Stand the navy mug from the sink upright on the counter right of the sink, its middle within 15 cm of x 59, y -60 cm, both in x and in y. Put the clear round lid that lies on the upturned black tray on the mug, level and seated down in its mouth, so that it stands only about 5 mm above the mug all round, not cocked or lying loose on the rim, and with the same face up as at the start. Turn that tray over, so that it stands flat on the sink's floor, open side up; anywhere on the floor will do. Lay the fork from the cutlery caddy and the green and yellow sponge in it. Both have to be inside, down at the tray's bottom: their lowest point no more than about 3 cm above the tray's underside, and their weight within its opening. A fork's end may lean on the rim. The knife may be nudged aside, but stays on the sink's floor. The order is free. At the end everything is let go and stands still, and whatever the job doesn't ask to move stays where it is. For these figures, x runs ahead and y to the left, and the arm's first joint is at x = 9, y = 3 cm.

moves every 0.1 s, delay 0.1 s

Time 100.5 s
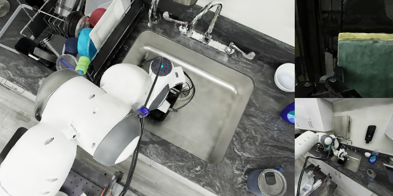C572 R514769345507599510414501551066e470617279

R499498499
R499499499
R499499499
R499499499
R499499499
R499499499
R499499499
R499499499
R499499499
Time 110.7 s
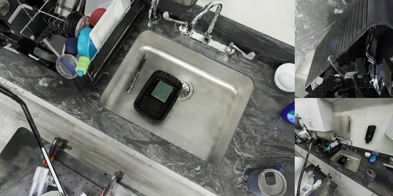C572 R388686359555583492500509600024e407580269

R499498503
R499498502
hold
hold
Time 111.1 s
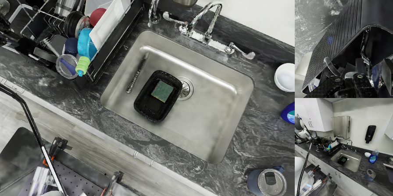C572 R388686360554584493501508600024e407580270

R501500498
R501500497
R501500498
R501499498
R501499498
R501499498
R501499498
R500499498
hold
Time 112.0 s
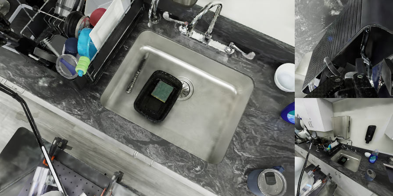C572 R388686360554584492501508600024e407580270

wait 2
R504505498
R508511497
R512516496
R514520496
R513521498
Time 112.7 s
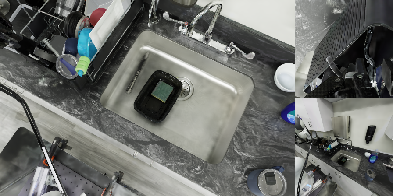C572 R390688358555583491502510599024e407581271

R513521500
R512521500502498502500
R512520500502498502500
R509516501502499501500
